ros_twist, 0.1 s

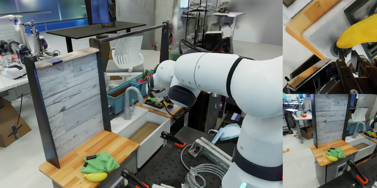R 592 -575 46, 14 -42 -90, 80 -48 35, 16. Camera -29 538 724, 55 -71 -44, -79 -61 0

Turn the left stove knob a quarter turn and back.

twist: {linear: {x: 0.000, y: 0.000, z: 0.000}, angular: {x: 0.00, y: 0.00, z: 0.00}}
gripper: {position: 0.016}
